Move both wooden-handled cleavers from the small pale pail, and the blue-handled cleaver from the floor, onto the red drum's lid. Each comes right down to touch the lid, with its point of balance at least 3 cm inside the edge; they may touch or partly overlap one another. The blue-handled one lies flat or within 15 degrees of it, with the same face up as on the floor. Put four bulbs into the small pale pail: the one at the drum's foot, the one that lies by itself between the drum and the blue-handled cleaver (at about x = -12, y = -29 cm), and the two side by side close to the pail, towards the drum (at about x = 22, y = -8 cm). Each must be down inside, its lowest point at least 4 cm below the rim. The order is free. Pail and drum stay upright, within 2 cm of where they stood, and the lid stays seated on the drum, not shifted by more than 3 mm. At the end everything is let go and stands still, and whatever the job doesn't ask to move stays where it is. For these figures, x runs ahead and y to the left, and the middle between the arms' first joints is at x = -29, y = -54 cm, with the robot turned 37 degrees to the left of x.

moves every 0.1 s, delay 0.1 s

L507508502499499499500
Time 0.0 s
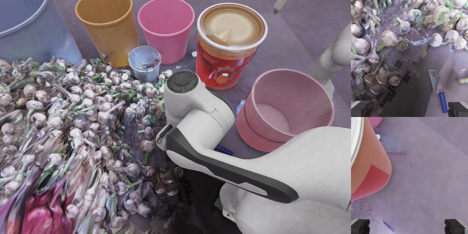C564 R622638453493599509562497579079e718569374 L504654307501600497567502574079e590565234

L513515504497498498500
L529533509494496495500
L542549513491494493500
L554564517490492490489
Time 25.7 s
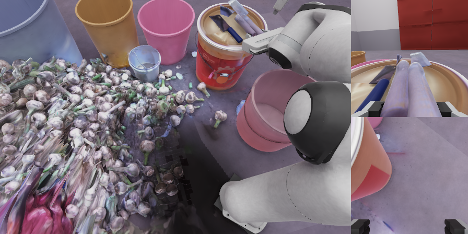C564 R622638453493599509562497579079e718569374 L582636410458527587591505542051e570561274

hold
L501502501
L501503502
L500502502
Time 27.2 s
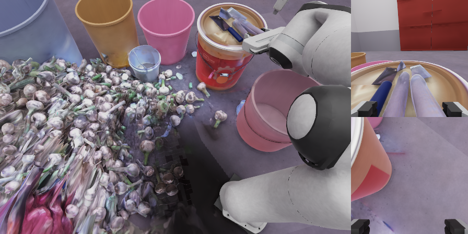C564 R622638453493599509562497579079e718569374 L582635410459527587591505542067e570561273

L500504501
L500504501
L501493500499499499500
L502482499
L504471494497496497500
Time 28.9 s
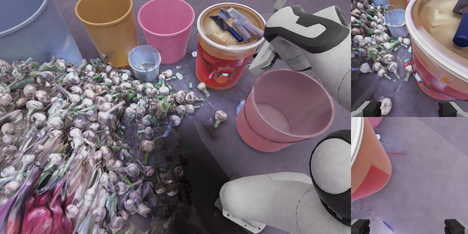C564 R622638453493599509562497579079e718569374 L573648373462591517551505586051e571559255

L475550441480470459500
L477549449484468458500
L479548456487466457500
L480549463490464457495
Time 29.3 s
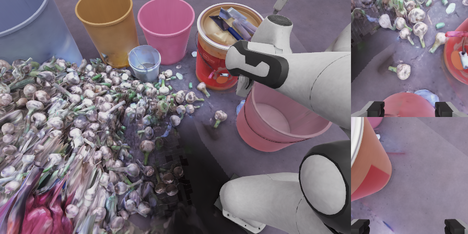C564 R622638453493599509562497579079e718569374 L564663358502600492522507597052e566559255

L480551469493463458495
L479552473497460460500
L478553477500458462500
L477552478504455466496
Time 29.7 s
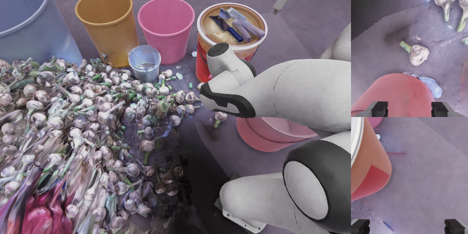C564 R622638453493599509562497579079e718569374 L558677349546589495486512598045e561559261

L476551478506454469500
L475549477508452473500
L474547477510451477506
L475542478510455482500
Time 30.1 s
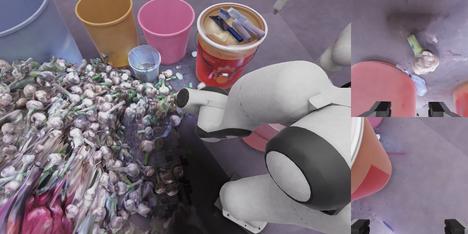C564 R622638453493599509562497579079e718569374 L551692343566570528446518582038e556561270

L478536480509460486500
L483526485508468490500
L487519490508474493500
L492510495506483496500
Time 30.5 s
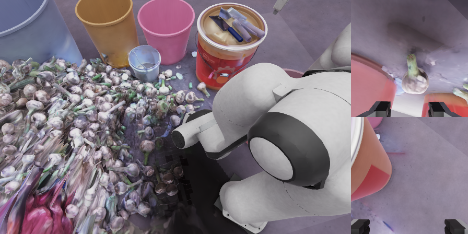C564 R622638453493599509562497579079e718569374 L545702338559560554423521560039e552563278

L495504498505490498500
L497500499504494499500
L498498500504495500500
L498498500504496500500
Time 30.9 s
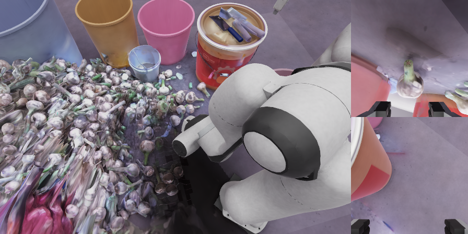C564 R622638453493599509562497579079e718569374 L544704337557558558420522556039e551564281

L499498500504496500500
L499498499503497500500
L500499498502498500500
hold
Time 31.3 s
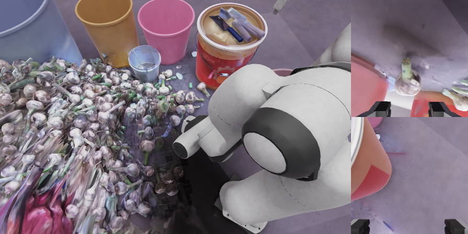C564 R622638453493599509562497579079e718569374 L544703337555557561419520555039e550564280

hold
hold
hold
hold
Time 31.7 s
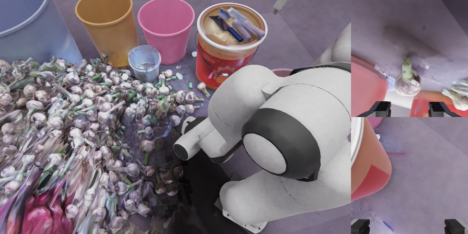C564 R622638453493599509562497579079e718569374 L544703337555556562419520554039e550564281

L506508503
L511517506500500501500
L518529507500500502500
L525541508
L526544508497502502500
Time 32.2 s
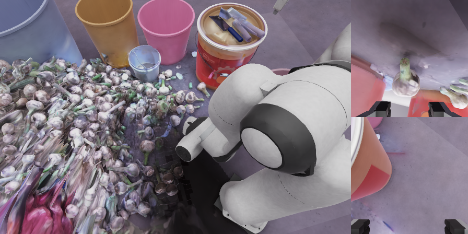C564 R622638453493599509562497579079e718569374 L546706338552555565416517552039e550566285

L523543508497502501500
L515537510497503501500
L510531512497503501500
L507525512498502500500
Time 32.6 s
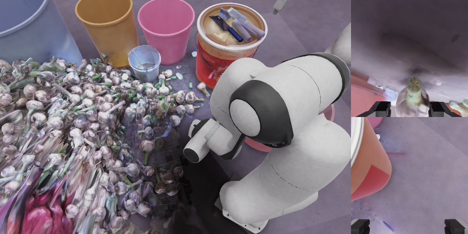C564 R622638453493599509562497579079e718569374 L552716339551557564416517552039e550571295

L506520511
L506516510
L506514508
L506512508
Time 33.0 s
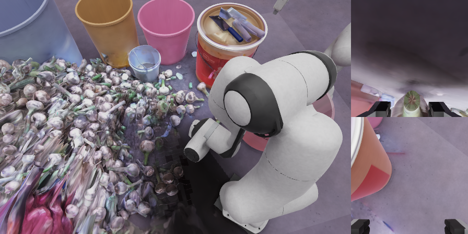C564 R622638453493599509562497579079e718569374 L552719340551557565416517552039e549574299

L506510507498502500500
L505509507498503500500
L505508506498503500500
L505508506498503500500
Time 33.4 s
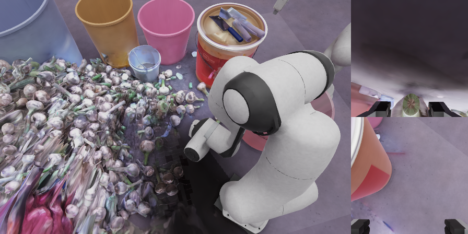C564 R622638453493599509562497579079e718569374 L552719341551557565416517552039e549575300

L505508505498502500500
L505508504
L503507503
L501505502498501500462
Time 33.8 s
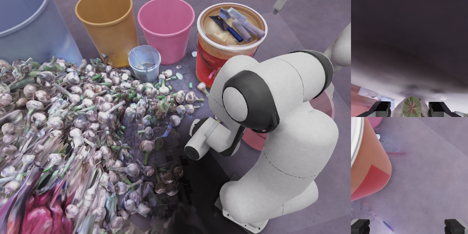C564 R622638453493599509562497579079e718569374 L554721342553557563417517554039e549576302

L499502501499500500462
L498499500499499500476
L498498500500499500482
L498498500500499500482
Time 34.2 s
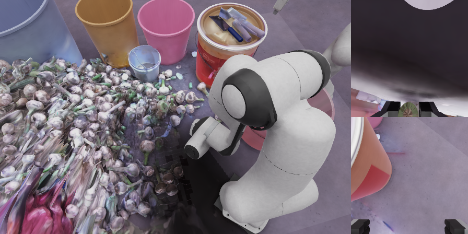C564 R622638453493599509562497579079e718569374 L554722342553558562418517554019e549576303

L498498500500499500482
L498498500
L498498500
L498498500
L498498500
L498498500
L498498500
L498498500
L498498500
L498498500
L498498500
L498498500
L498498500
L499498500
L499498500
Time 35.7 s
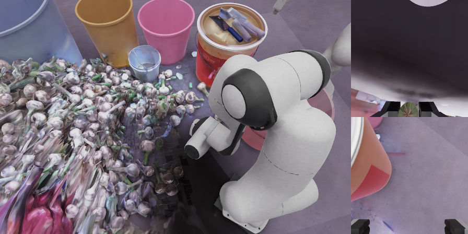C564 R622638453493599509562497579079e718569374 L553722342552558562417517553019e549576303

L501498500
L502498500
L503498500
L504498500
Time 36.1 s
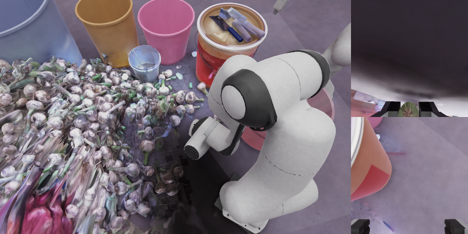C564 R622638453493599509562497579079e718569374 L552722342551558563416517552019e549576303

L504498501
L500490500501503500490
L496482499501505501490
L486473503502512506490
L476467507503519511490
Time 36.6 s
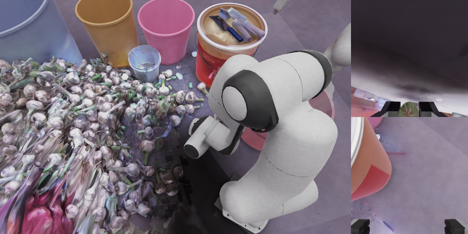C564 R622638453493599509562497579079e718569374 L552719343553558562418515556019e549574300

L464464520506529518490
L456464533508536523490
L452467543510542527490
L450472549511544529490
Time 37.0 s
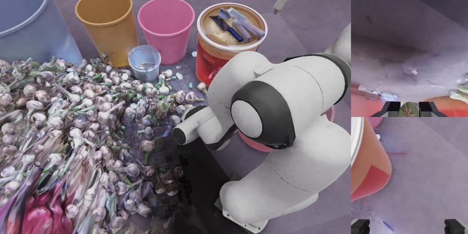C564 R622638453493599509562497579079e718569374 L541708350558566549439495579019e550569292

L450475552513546529490
L449477552514547530490
L448478554515547530490
L445479555515547530490
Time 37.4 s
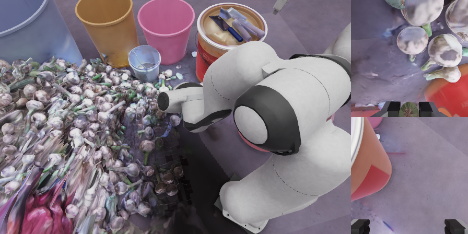C564 R622638453493599509562497579079e718569374 L526696366554576535484469594019e550568291

L443481558515548530490
L441483561514548530490
L441484564514548529490
L440484566514548528490
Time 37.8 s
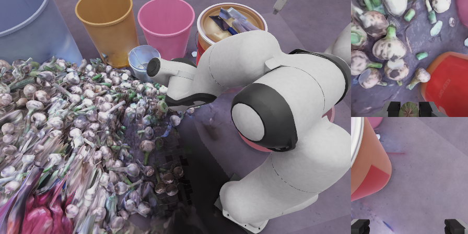C564 R622638453493599509562497579079e718569374 L511683383542586529537455582019e549570294

L440484566514549527490
L440483567514549526490
L440484565515549525490
L441484564516549525490
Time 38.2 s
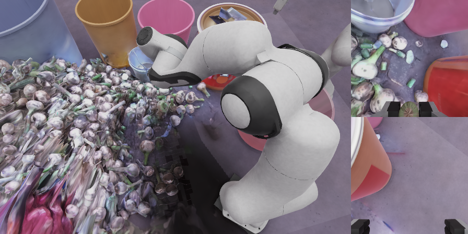C564 R622638453493599509562497579079e718569374 L494671402529591530579460546019e545576301

L441489559517548525490
L442493555518548526490
L446503548517546524490
L450510543516544522490
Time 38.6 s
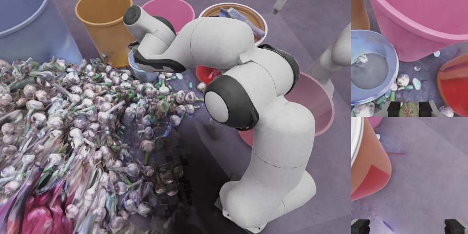C564 R622638453493599509562497579079e718569374 L479662417521590539598478497019e538584307

L458523537511541520490
L465533533507539519490
L474547531500536518490
L480557530496534519490
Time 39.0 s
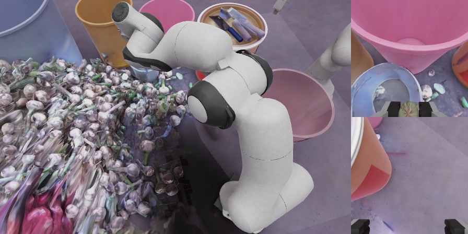C564 R622638453493599509562497579079e718569374 L468665425519589542592500460019e531594312

L487566529493529518490
L492570528492524516490
L496567525492518512490
L498561522493513510490
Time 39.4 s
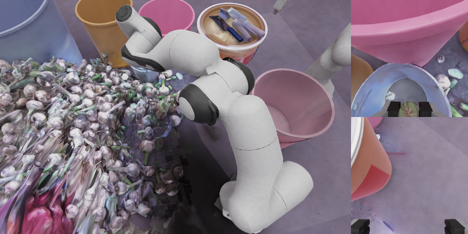C564 R622638453493599509562497579079e718569374 L466679432513593534580510440019e527607319

L499551517494509507490
L499543513495507506490
L498536508495506505490
L498532505496505504490
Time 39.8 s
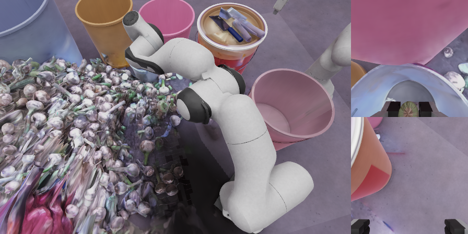C564 R622638453493599509562497579079e718569374 L466689436511594531576512436019e526617323

L498528503496504503490
L499527501496504503490
L499525500496504503490
L499524499496504503490
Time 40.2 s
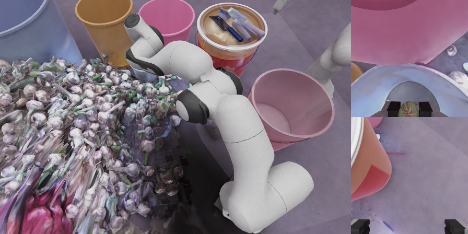C564 R622638453493599509562497579079e718569374 L466692437511594531576512436019e526621324

L499522499496503503490
L499521500496503503490
L499520500497503503490
L499519500497503503490
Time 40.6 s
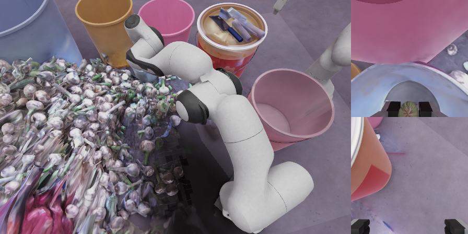C564 R622638453493599509562497579079e718569374 L466693437511595531576512436019e526622324

L499519500497503503490
L499519500497503503490
L499518500497503502490
L500513501498502501490
L500507501
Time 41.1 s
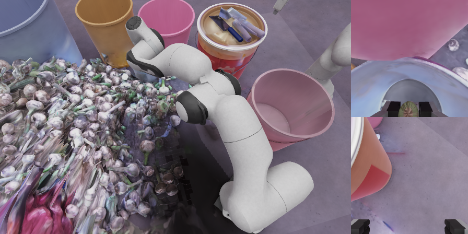C564 R622638453493599509562497579079e718569374 L466698437509595528574512434019e526624324

hold
L499496499
L499496498
L499498497
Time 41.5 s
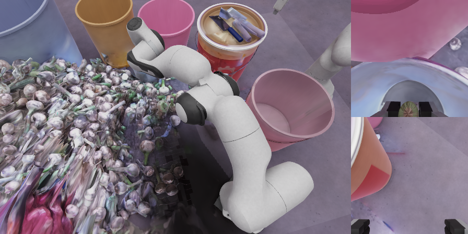C564 R622638453493599509562497579079e718569374 L466698437509596528574512433019e526627325

L499499497
L500499497
L500499498
L501499498
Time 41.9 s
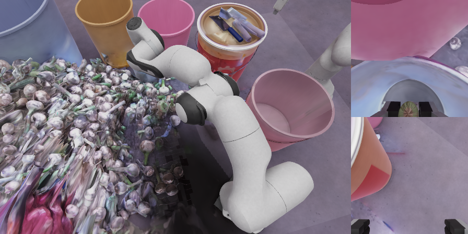C564 R622638453493599509562497579079e718569374 L465698437509596528574512433019e526627325

L501499498
L501499498
L501499498500500500514
L501498498500500500514
L501498498500500500514
L501497498
L500489495500501499500
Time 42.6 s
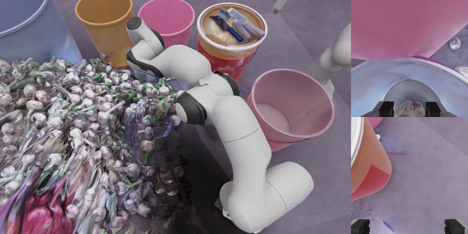C564 R622638453493599509562497579079e718569374 L465697437509596528574512433033e526625325

L499480492
L500472482502505496500
L501466473503508494500
L508470461503512489500
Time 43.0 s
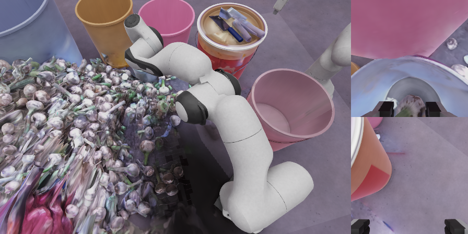C564 R622638453493599509562497579079e718569374 L464691434510595528571513431033e525619322

L515474453503514485500
L527482454502513484505
L535488459500512484505
L553493467496509485510
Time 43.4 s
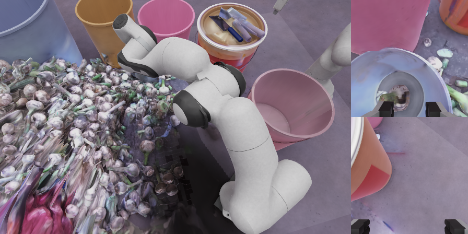C564 R622638453493599509562497579079e718569374 L466684421525594525563504422035e524606316

L567496474492506486508
L578504476491505486512
L584510474489504486508
L586519471489503486513
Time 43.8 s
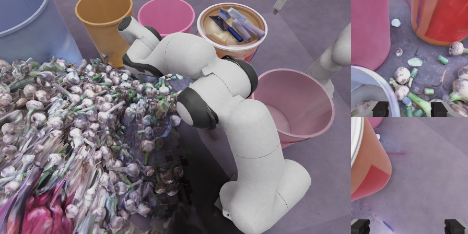C564 R622638453493599509562497579079e718569374 L485685413539591513555489417047e528596312

L585524469489503486509
L582527471490502487511
L580528474490501487506
L569525480492500489505
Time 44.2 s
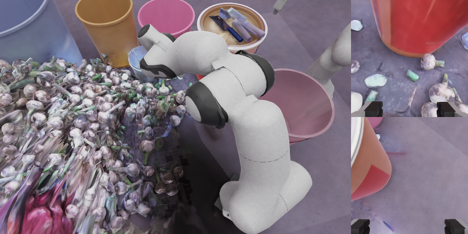C564 R622638453493599509562497579079e718569374 L510694403550587499547472416059e533591311

L560522485493499491500
L545516491495497493500
L534512495497496495500
L520505500499496497500
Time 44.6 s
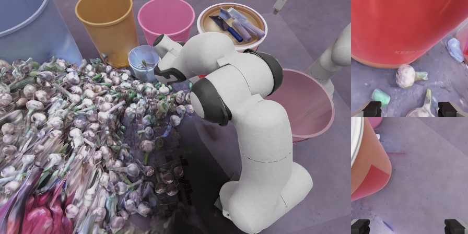C564 R622638453493599509562497579079e718569374 L526701397556582490542462418059e535590311

L510501504501496498500
L505498507502495499500
L503497509502495499500
L503497509502495499500
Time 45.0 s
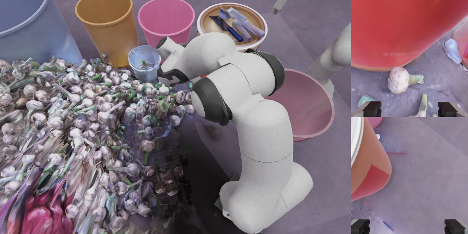C564 R622638453493599509562497579079e718569374 L527701396557582489541461418059e536590312

L503498508502495499500
L503498507501496499500
L502499504
L502500502
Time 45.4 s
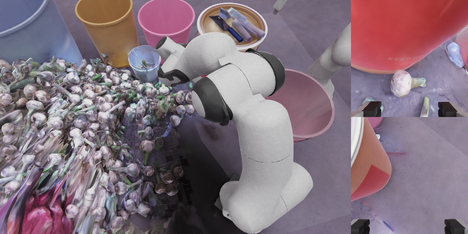C564 R622638453493599509562497579079e718569374 L528701398558581493544461419059e536589311

hold
hold
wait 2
L504510501501500499500
L509520501
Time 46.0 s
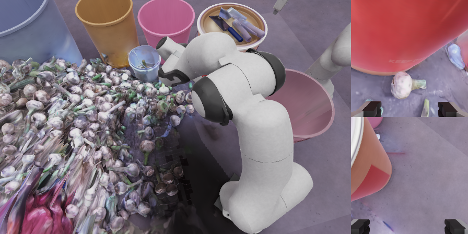C564 R622638453493599509562497579079e718569374 L528701398558581493545461419059e536590312

L516532503
L520541504502501498500
L520543506501502499500
L517542506501503499500
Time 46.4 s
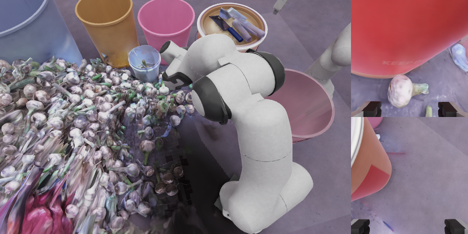C564 R622638453493599509562497579079e718569374 L534708398558581494546461420059e536591313

L512535506501503499500
L507528506501503499500
L503521506501503499500
L501518507502503499500
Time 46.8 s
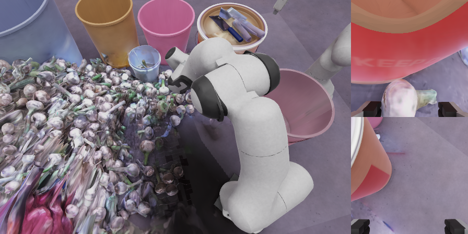C564 R622638453493599509562497579079e718569374 L537716398558581493546461420059e536595316

L500515507502503499500
L501515507502503499500
L501514507502503499500
L500513507502503499500
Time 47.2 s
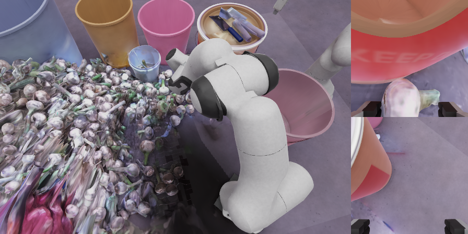C564 R622638453493599509562497579079e718569374 L538717398558581493546461420059e536596316

L500512507502503499500
L500511507502503499500
L500511507502503499500
L500510507
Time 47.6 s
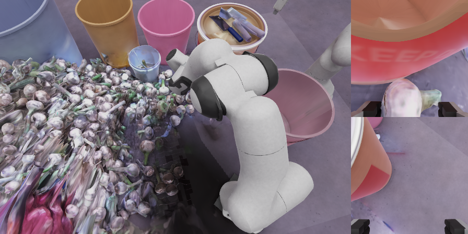C564 R622638453493599509562497579079e718569374 L538718398558581493545461419059e536597317

L499507507
L498504506
L498500504500500499464
L499497501500500500464
